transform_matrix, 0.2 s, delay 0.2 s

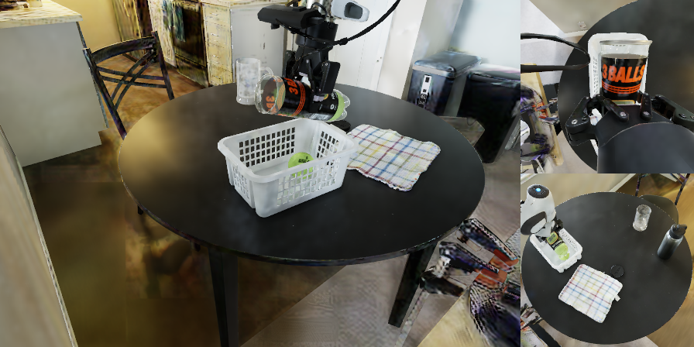R 529 183 204, -2 20 -98, 99 -11 -5, 71. Camera 78 645 461, 65 -51 -56, -61 -79 0
matrix: 0.118 0.993 -0.023 0.529 0.973 -0.111 0.203 0.183 0.199 -0.046 -0.979 0.204; gripper: 0.071

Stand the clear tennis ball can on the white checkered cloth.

matrix: 0.113 0.993 -0.039 0.541 0.948 -0.120 -0.294 0.201 -0.296 -0.004 -0.955 0.141; gripper: 0.031
